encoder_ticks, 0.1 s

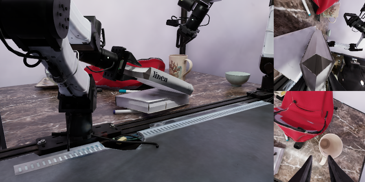R joints 40 87 78 -49 10 7, 323 -190 195, 50 19 -85, 44 -90 6, 39. L joints -34 39 16 -12 47 -65, 111 175 135, 5 -92 -40, 5 -39 92, 42. Camera -552 563 269, 83 -49 -25, -51 -86 -1
2507,3035,2932,1486,2157,2128,39,1664,2495,2232,1913,2580,1314,42

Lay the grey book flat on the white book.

2507,3035,2932,1485,2157,2128,40,1633,2557,2210,1983,2528,1329,78
